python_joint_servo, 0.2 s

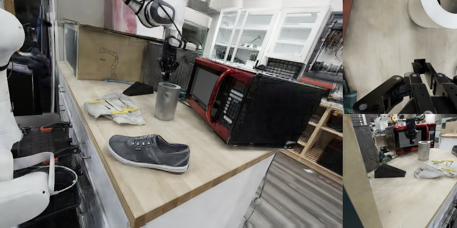R joints 45 27 -49 -99 17 115 -96, 636 15 164, -2 -9 -100, -100 6 2, 16. Camera 127 -662 311, 61 70 -37, 78 -59 19
arm.servo_j([0.786, 0.464, -0.855, -1.733, 0.289, 2.007, -1.676])
arm.gripper.move(0.016)

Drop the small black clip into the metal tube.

arm.servo_j([0.807, 0.354, -0.905, -1.801, 0.212, 1.993, -1.670])
arm.gripper.move(0.000)
